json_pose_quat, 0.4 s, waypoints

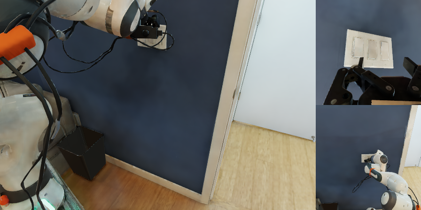R 616 128 444, 65 50 -58, -61 79 0, 88. Camera 21 -540 636, 59 58 -55, 70 -72 -1
{"arm": {"position": [0.616, 0.128, 0.444], "rotation": [0.435, -0.288, 0.840, 0.147], "gripper": 0.088}}

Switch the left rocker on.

{"arm": {"position": [0.617, 0.128, 0.446], "rotation": [0.436, -0.285, 0.841, 0.148]}}
